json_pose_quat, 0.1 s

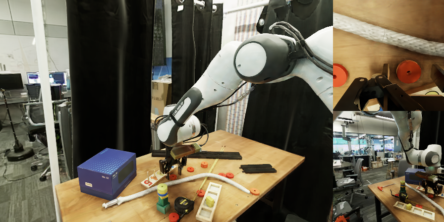R 645 -93 17, -2 0 -100, 23 97 0, 60. Camera 123 463 531, 69 -68 -25, -70 -71 -1
{"arm": {"position": [0.645, -0.093, 0.017], "rotation": [0.011, -0.117, -0.993, 0.000], "gripper": 0.060}}

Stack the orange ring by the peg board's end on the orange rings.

{"arm": {"position": [0.651, -0.094, 0.012], "rotation": [-0.001, -0.116, -0.993, -0.002], "gripper": 0.020}}
